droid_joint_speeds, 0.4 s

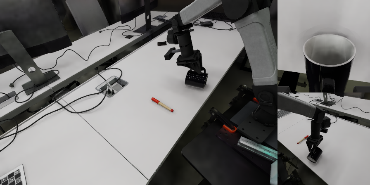R joints -6 127 93 -72 8 -29, 307 -75 109, -28 -11 -95, 42 -91 -2, 25. Camera -26 458 527, 66 -34 -67, -57 -81 -14

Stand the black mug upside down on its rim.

[0.01, 0.00, 0.00, 0.00, 0.00, 0.01, 0.65]
